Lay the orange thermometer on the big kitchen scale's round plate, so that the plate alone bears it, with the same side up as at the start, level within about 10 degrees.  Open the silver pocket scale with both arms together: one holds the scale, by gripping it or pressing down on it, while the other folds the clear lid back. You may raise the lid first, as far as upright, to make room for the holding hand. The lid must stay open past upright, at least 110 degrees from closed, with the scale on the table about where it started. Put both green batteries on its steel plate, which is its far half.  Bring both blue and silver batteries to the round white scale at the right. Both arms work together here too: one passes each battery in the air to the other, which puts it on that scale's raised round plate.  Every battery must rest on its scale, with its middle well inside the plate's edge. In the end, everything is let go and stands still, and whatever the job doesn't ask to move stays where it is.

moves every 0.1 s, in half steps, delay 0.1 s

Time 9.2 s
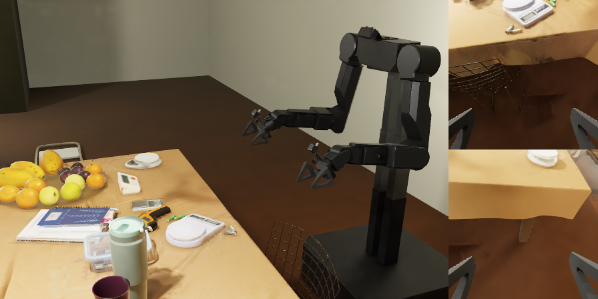C521 R528680769418552478467487594099e635666817 L575680643423551462465515592099e688666675

R496456499e507394486 L501460498e502396518
R496462499e507400486 L503468497e500400517
R498468499e507406486 L503472497e500406517
R500470500e507412486 L503470497e501412515
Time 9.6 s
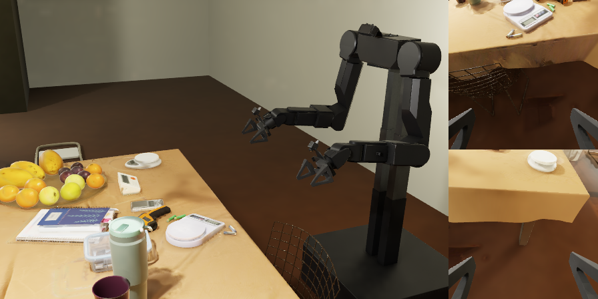C521 R528679769417552478467487593099e635664817 L575678643423551462465515592099e688663675

R499468497e507418486 L501468498e501418515
R501466498e507424488 L500466500e499424515
R501466496e507430488 L499468502e499430515
R501466498e506434489 L501466503e500436513
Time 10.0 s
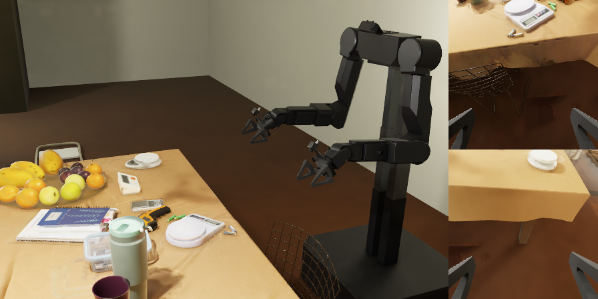C521 R528679769418552478467487593099e636660817 L575678643423551462465516592099e688660676

R499468502e505440491 L500466500e498440510
R501468503e504446495 L500466500e500446506
R501468503e503450497 L500468500e500450504
R502468501e503456497 L499468502e500456504
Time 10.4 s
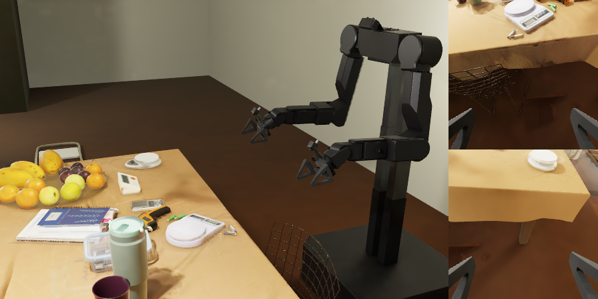C521 R527679769418552478467487593099e636658816 L575678642423551462465516592099e688657676

R502470501e503462497 L499466502e499462502
R501472498e501468498 L499470502e501468503
R500478500e500474500 L499474502e499474502
R502484501e502480501 L499480502e499480502
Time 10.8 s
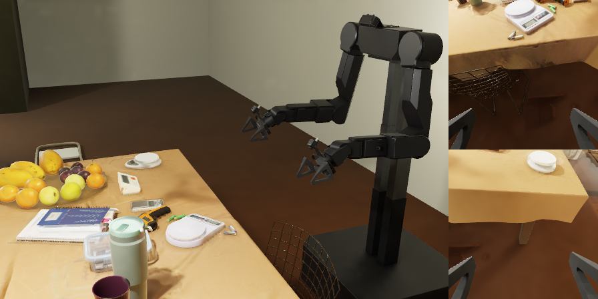C521 R527676769418552478467487594099e636655816 L575675643423551462465516592099e688654677

R502490501 L498486499
R501494498 L497492501
L498494499
L497494501
L498494499
L500496500
L500496500
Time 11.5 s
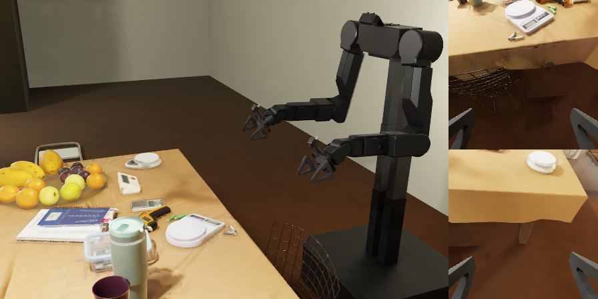C521 R528675769418553478467487594099e636654816 L575674643423552462465516592099e688653677

L498496499
L500496500
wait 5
B505500499
B510499500
B515499500
B518498500
